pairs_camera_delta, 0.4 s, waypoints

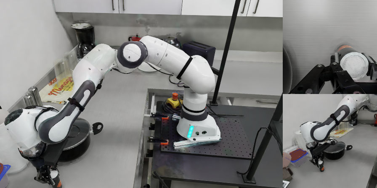R -368 358 884, 20 83 51, -10 54 -84, 41. Camera 844, 0 -84 -54

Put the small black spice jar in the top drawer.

position x=+16 y=-80 z=-20 grip=-41
